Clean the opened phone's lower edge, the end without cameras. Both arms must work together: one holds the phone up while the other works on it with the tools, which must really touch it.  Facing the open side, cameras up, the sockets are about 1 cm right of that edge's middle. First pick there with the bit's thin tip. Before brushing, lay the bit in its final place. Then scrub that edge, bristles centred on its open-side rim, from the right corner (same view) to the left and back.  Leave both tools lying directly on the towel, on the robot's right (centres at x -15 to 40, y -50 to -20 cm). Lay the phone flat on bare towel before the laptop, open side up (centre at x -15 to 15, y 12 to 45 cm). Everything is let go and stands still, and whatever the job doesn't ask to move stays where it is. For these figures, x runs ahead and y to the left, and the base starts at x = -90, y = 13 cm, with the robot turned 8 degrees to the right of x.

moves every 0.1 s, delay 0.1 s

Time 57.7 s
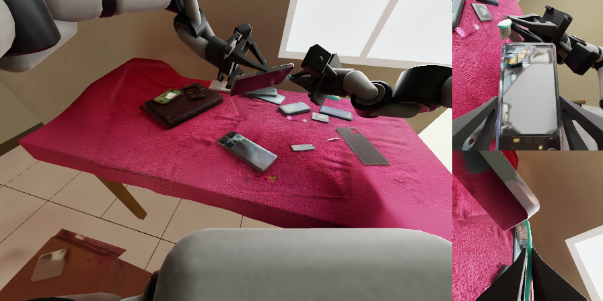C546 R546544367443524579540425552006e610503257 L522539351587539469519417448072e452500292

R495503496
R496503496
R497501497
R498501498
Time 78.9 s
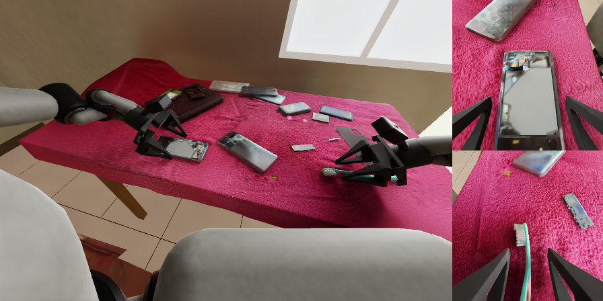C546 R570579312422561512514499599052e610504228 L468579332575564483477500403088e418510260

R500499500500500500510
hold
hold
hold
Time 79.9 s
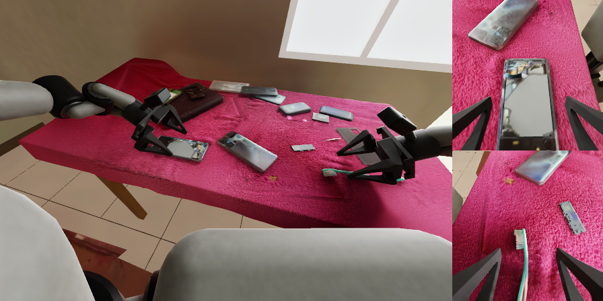C546 R571572313422562510512499599067e609503226 L469573331575564482477500403088e419508258

R503487519505489493500 L500460500
R504494523505486491500 L500475498
R505497524505484489500 L499489499
R505499525505484489500 L500497498
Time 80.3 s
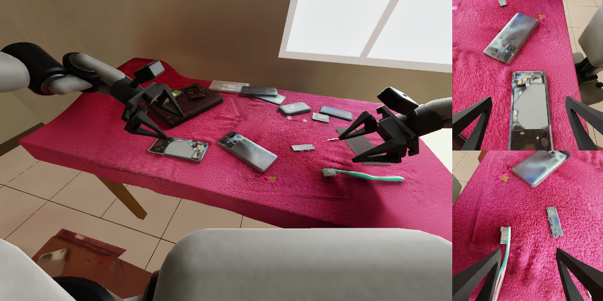C546 R573567320428570505498491600067e611503233 L469561332575564483477502403088e419504254

R504499526506484489500 L500498498
R504499526506484489500 L500498498
R504499526505484490500 L500498498
R504499526505484490500 L500498499
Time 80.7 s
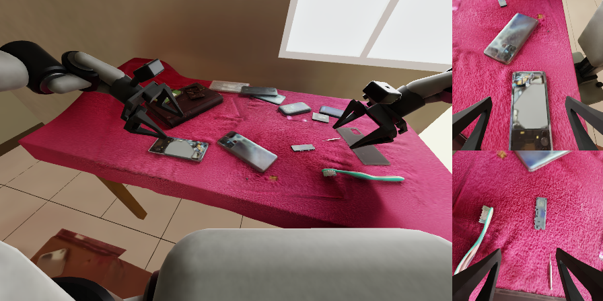C546 R576567331440580497475485596067e611502246 L468561332575564483477501403088e419504254

R504500526505484489500
R504500526505484489500
R504499527506484489500
R504500526505484489500
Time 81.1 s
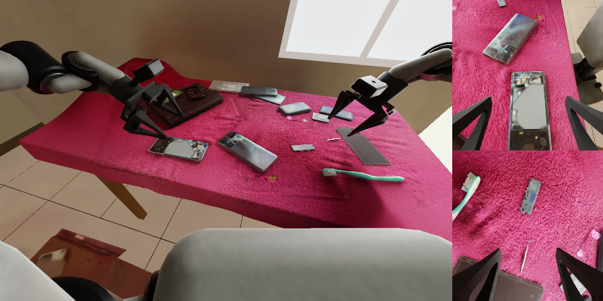C546 R578567341454588493454483587067e610504259 L468561332575564482477501403088e419504254

R504499526505484490500
R504499527505484490500
R504500527505484489500
R503500527505484489500
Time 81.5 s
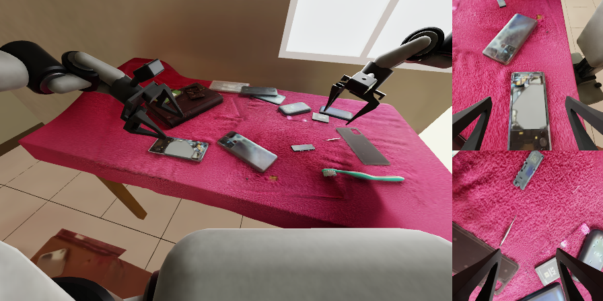C546 R581566352469595492434485573067e608507271 L468561332575564482477500403088e419504254

R503500526505484490500
R504500526506485490500
R504500525505486490500
R501500516503491494500
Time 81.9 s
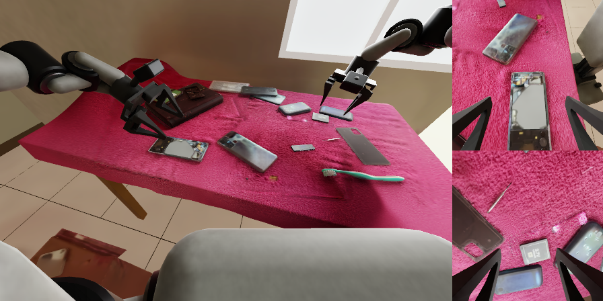C546 R584566362485599495418490557067e603510282 L468561332575564482477500403088e419504254

R499501514502492495500
R503502514503492494500e483498517
R502501514503493495500e480495517
R498499510502494497500
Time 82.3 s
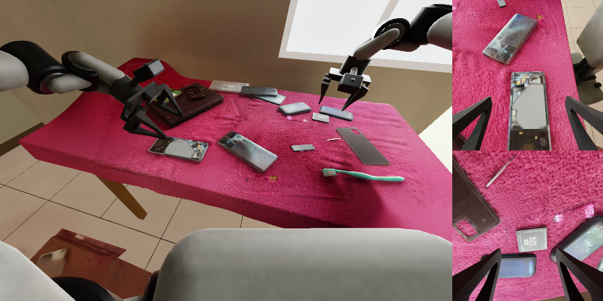C546 R586567368494600497412496547067e598512288 L468561332575564482477500403088e419504254

R496498508502496498500
R499502506502497498500
R501504505501497498500e489497506
R500504506501497499500e487496508
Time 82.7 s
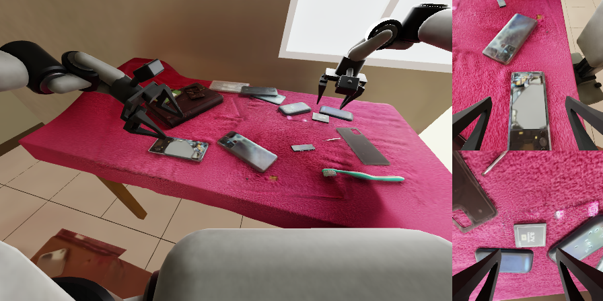C546 R585568370497600499409498542067e595511291 L468561332575564482477500403088e419504254

R499505506501497498500
R496501505502498499500
R498500503
hold
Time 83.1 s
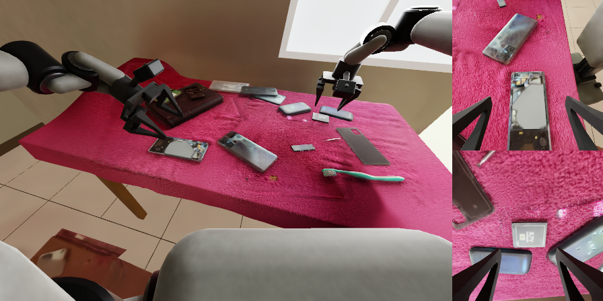C546 R585570372499600500408499540067e592511294 L468561332575564482477500403088e419504254

hold
R499498501
R499498501
hold
hold
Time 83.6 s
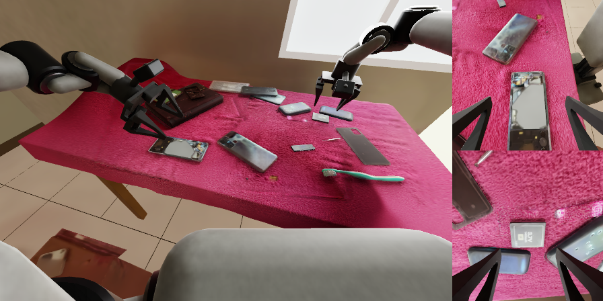C546 R585570372499600500408499539067e592511294 L468561332575564482477500403088e419504254

hold
R500508499
R501515498
R502516497
R504517496
R503513497
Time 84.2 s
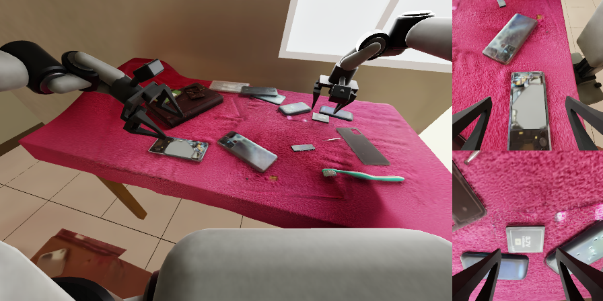C546 R584574372499600502408498539067e593512293 L468561332575564482477500403088e419504254

R502511497
R502509497
R502508497
R502508498
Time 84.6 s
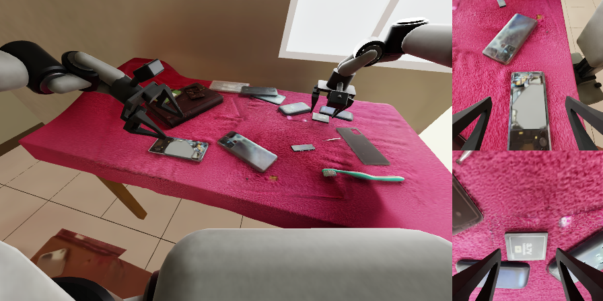C546 R584578372499600502408498539067e594513293 L468561332575564482477500403088e419504254

R503507498
R502506498
R502504498
R502504498
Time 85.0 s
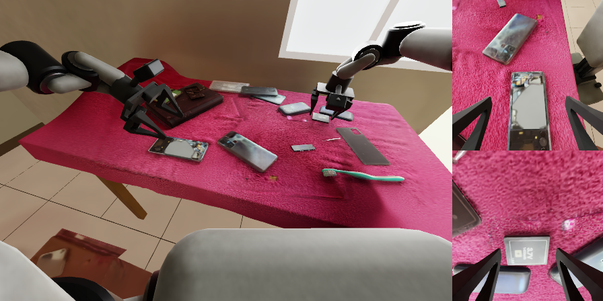C546 R584579372499600502408498539067e594514293 L468561332575564482477500403088e419504254

R502505498
R502504498
R501503498
R502503498
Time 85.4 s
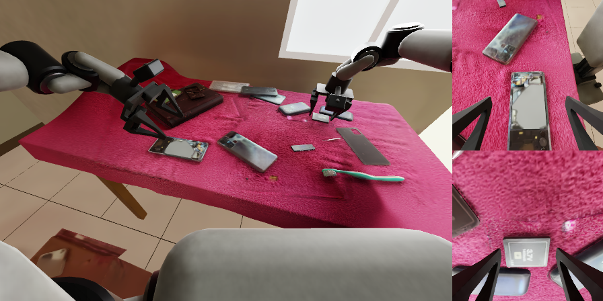C546 R584580372499600502408498539067e594514293 L468561332575564482477500403088e419504254

R502503498
R502502498
R502501498
hold
hold
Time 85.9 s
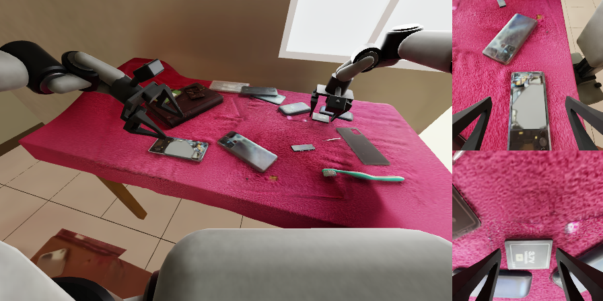C546 R585581371499600501408499540067e594515293 L468561332575564482477500403088e419504254

hold
hold
R499500500500500500479
R499501500500500500479
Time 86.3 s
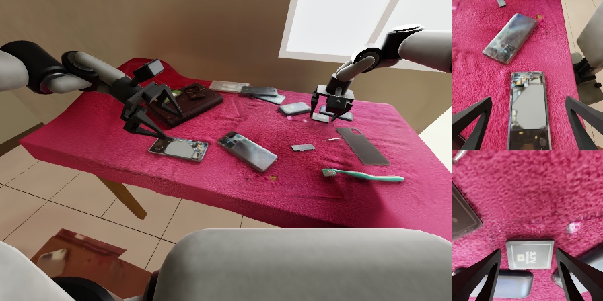C546 R585581371499600501408499540062e594515293 L468561332575564482477500403088e419504254

R499500500500500500488
R500500500500500500493
R501497499500501500493
R500493498500501500493
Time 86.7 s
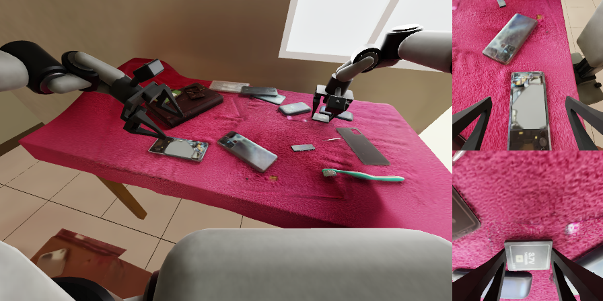C546 R585581371499600501408499540053e595514293 L468561332575564482477500403088e419504254

R501492494500505500490
R500493492500507500490
R501493494500505500490
R502495495501504500490
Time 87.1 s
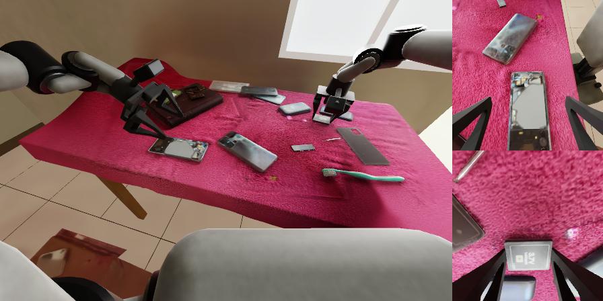C546 R584580369499600500411499545053e596512290 L468561332575564482477500403088e419504254

R501498494501504500490
R500499493500505500490
R500497497501503500490
R500498499
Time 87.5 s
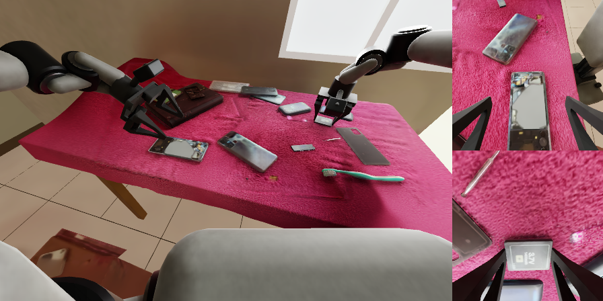C546 R585581366499600500414500550053e598511287 L468561332575564482477500403088e419504254

R500500500501501500490
R501501500
hold
hold
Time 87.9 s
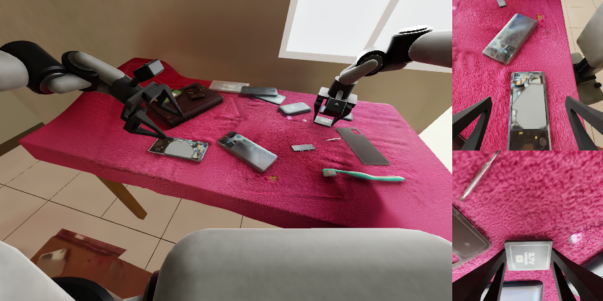C546 R585581366499600501414499551053e599510286 L468561332575564482477500403088e419504254

hold
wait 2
R501500500500500500514
R501500500500500500510
R501499500500500500508
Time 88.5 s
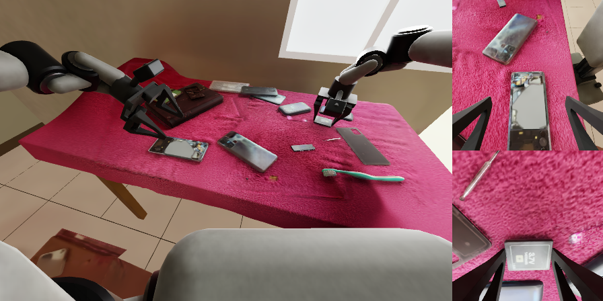C546 R585581366499600501414499551059e599510286 L468561332575564482477500403088e419504254

R500499501
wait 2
R499490500
R499480500
R499469497
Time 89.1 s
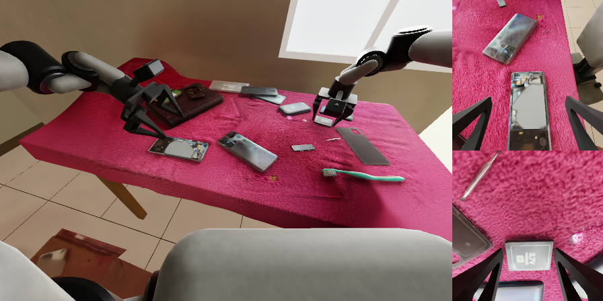C546 R585580366499600500414499551062e599509285 L468561332575564482477500403088e419504254

R500461495
R500456487
R499455481
R499471486
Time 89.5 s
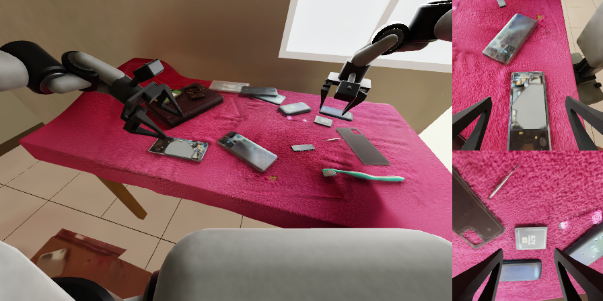C546 R584566362499600501414499552062e599504281 L468561332575564482477500403088e419504254

R501488495
R500500498
R499502498
R499501498
